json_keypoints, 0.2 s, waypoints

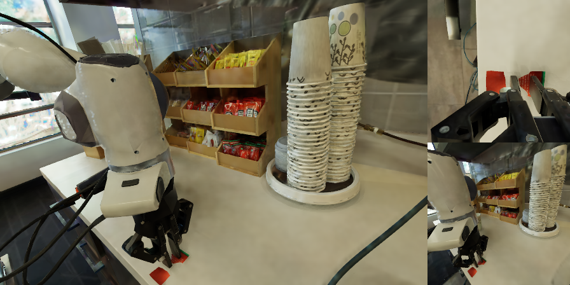R 331 -242 8, 2 0 -100, 100 3 2, 19. Camera 202 -516 338, 66 64 -38, 66 -74 -12
{"arm": {"points": [329.4, -241.2, 127.6, 311.8, -242.3, 7.3, 351.1, -241.1, 8.0]}}

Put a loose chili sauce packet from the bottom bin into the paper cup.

{"arm": {"points": [309.5, -238.6, 123.7, 291.0, -239.6, 3.5, 329.9, -238.3, 3.8]}}
